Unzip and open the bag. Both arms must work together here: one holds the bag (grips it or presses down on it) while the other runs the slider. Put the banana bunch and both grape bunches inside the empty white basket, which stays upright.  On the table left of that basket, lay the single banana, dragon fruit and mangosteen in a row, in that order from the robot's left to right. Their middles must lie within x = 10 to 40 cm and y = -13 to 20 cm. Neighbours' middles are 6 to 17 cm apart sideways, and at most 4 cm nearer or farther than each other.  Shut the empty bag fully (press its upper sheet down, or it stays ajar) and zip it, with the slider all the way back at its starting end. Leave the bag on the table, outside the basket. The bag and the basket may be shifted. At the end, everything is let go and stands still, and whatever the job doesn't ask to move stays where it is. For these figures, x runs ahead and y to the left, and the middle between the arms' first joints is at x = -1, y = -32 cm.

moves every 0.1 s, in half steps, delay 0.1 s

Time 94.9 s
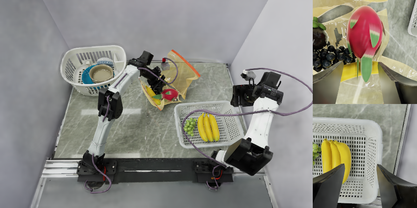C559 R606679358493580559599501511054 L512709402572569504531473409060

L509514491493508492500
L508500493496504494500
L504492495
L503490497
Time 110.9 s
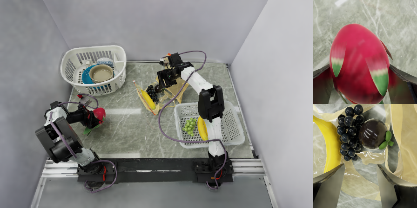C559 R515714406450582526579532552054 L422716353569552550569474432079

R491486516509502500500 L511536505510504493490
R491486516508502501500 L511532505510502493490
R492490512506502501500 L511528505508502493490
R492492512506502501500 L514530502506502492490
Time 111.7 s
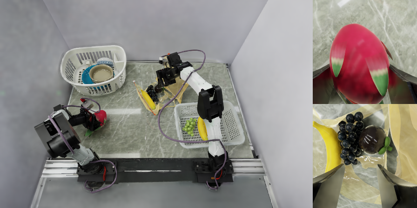C559 R513713408450581530580530552054 L421724354569552551569477431079

L516516498504502491490
L516512498504502491490
L517508497502502490490
L518508495502502490490
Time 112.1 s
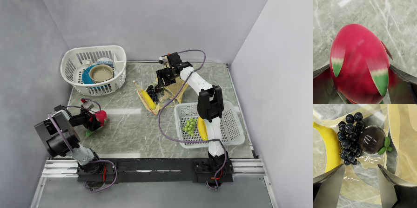C559 R513713408450581530580530552054 L421725355568552552569478431079

L518508495502502490490
L517508497502502490490
L512504499503502493490
L505498502
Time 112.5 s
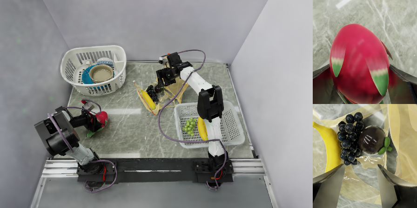C559 R513713408450581530580530552054 L423726354571549551568475431079

L502498501
L502498501
hold
hold
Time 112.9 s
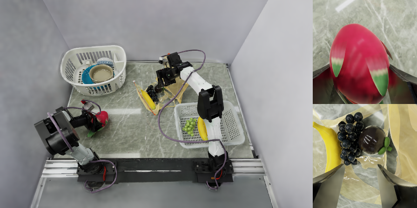C559 R513713408450581530580530552054 L424726354571547552567476430079

hold
R482506487498508499492 L498500499497500501514
R462510476498514499492 L498500499497500501509
R447518472498520499494 L499500497497500501509
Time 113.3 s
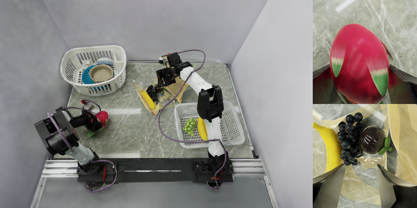C559 R512714407451581531581530550047 L424726354571547552567476430086

R442516469500522500500
R452506489505520502500 L484488486
R467500509507516503500 L468474474
R479500523510512502500 L450458464
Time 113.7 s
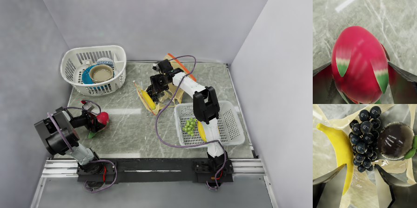C559 R502720401453583531584531545047 L423725352571547552567475430087

R483510528508508501500 L441448460
R486520527506506501500 L447446452
R484528526 L456448443496508500500
R483534523 L484450449489502504500
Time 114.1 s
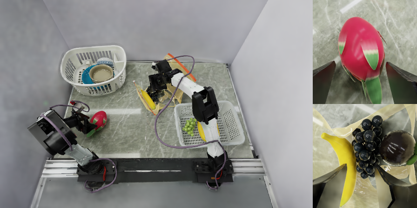C559 R501721404453581534585531543047 L412717349569546556570478432087

R481532522 L510452458486494507500
R482526520 L549454474481484513500
R482524520 L573454485477474516500
R485518518 L570472492476474513500
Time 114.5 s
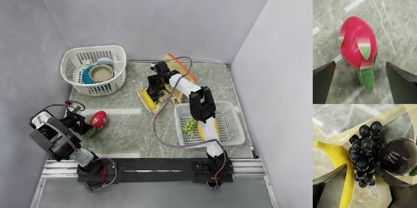C559 R499725405453582534585531543047 L416709345564550558574482435087

R485520518 L557478504475462513500
R485522518 L547486513471452511500
R485520518 L540492514473454512500
R490518513 L539480520476448515500
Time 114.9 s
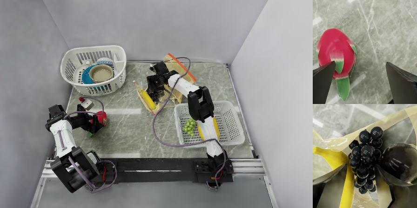C559 R497727407453581534585531543047 L431704344556559558580482442087

R493512510 L532478526477440516500
R494508508 L525484527479444517500
R494508508 L525478531483438519500
R496508509 L521466540487432523500
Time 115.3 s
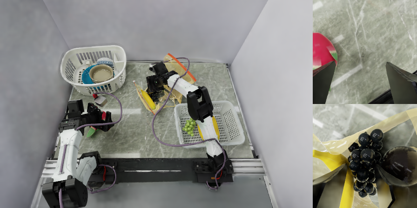C559 R497727407453581535585531543047 L441703342544570556587481455087

R496508509 L519452546498436523500
R498506505 L524438553505434524500
R499502502 L523440552502430525500
L521446547503436523500
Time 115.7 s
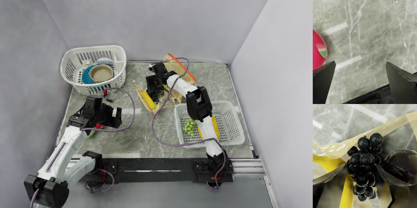C559 R496728408454581536585530543047 L451698344527579556595489470087

L529444544503436523500
L528446539505434524500
L523440537508440521500
L530442536508444521500
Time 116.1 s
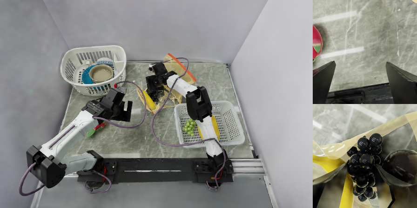C559 R496728408454581536585530543047 L460695347511584553599497485087

L519450531508446521500
L521452527508450521500
L516458523509460519500
L504462520511464518500
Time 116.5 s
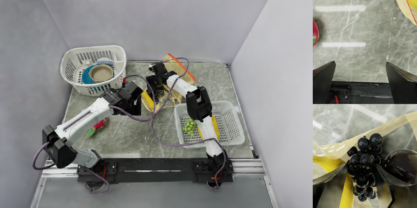C559 R496728408454581536585530543047 L469690349494587548600505503087

L500462520512468517500
L500464520513472515500
L499466522514476513500
L497468521514480513500
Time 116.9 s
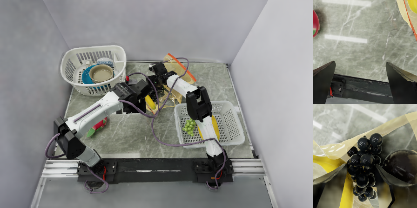C559 R496728408454581536585530543047 L472688349485588545599510513087

L497468521516482514500
L501468522517484512500
L500470524517486512500
L494474524517488510500
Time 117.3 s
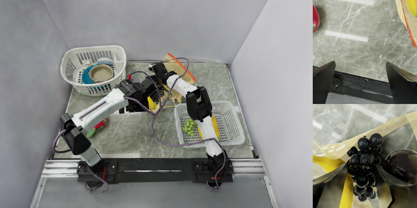C559 R496728408454581536585530543047 L474686349482588543598512517087

L489474524517490510500
L487476523518492508500
L489476524518492508500
L491476525520494509500
